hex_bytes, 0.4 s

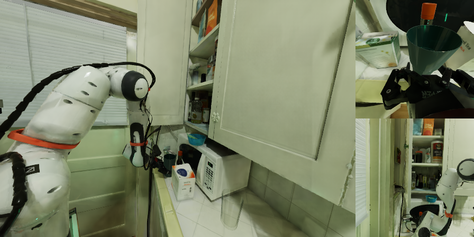R -31 472 753, 80 52 31, 36 0 -93, 88. Camera 515, 1 13 99, 100 -7 0

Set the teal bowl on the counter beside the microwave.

84B81E56D7FC7F881600D
